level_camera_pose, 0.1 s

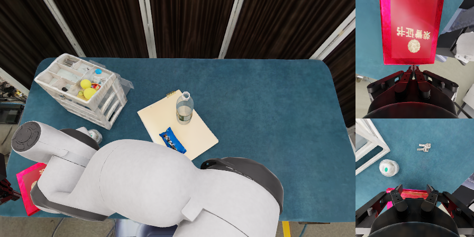R -331 769 127, -1 100 0, 57 1 -82, 70. L -545 757 13, 18 95 -27, 55 -33 -77, 2. Camera 856, 0 93 35, 100 0 0
R417692282499600500557501418070 L364689253518595473555467423002

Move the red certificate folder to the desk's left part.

R403693286498600498561500421070 L357689254522593472558464427000
